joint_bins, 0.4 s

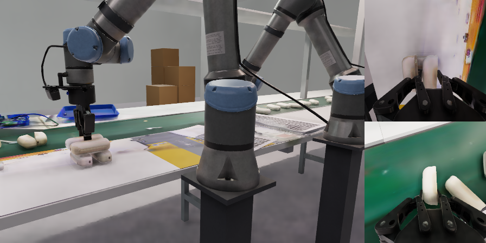R joints -69 -120 -118 -10 72 37, 643 -287 15, 44 -16 -88, -34 -94 0, 39. L joints -41 -96 -129 -46 90 -42, 377 534 57, 0 0 -100, 100 0 0, 45. Camera -425 738 275, 80 -56 -20, -58 -82 0

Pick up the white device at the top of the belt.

128 138 130 115 128 128 1 128 137 134 113 128 128 132
